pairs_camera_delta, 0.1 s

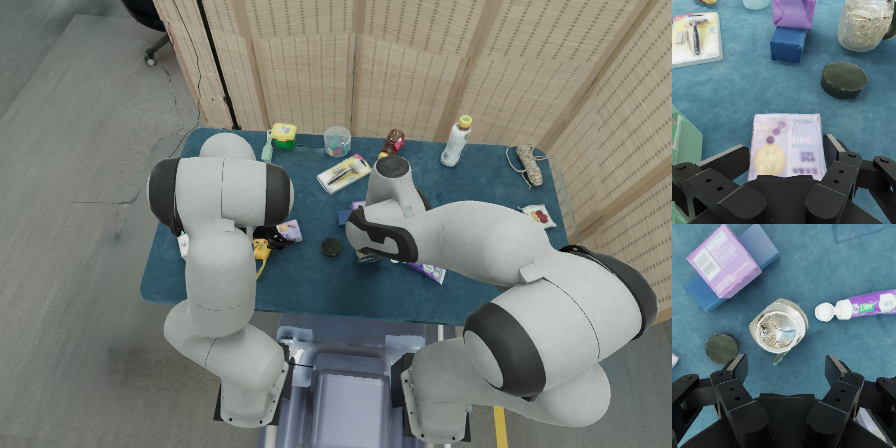R 115 32 1045, -1 46 89, 86 46 -23, 75. L -157 21 1197, 70 11 71, 31 85 -43, 74. Camera 1106, 1 -47 -88

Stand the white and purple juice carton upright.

R: position x=+37 y=+6 z=-8 rotation rx=-0.1 ry=-0.1 rz=+0.1 grip=+1 | L: position x=-4 y=+14 z=+15 rotation rx=-1.5 ry=-0.9 rz=+0.4
